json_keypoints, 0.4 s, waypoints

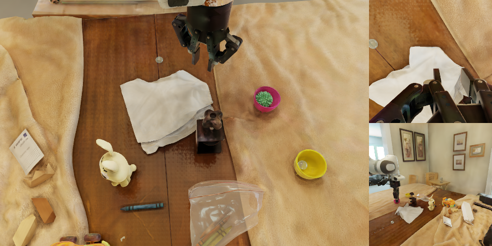R 447 225 105, 0 0 -100, 49 87 0, 34. Camera 818 189 545, -45 -1 -89, -1 100 0
{"arm": {"points": [446.5, 225.6, 225.0, 433.5, 202.0, 105.0, 459.9, 248.6, 105.0]}}

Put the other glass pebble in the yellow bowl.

{"arm": {"points": [361.5, 125.1, 214.9, 347.8, 101.9, 94.8, 374.7, 149.1, 94.9]}}
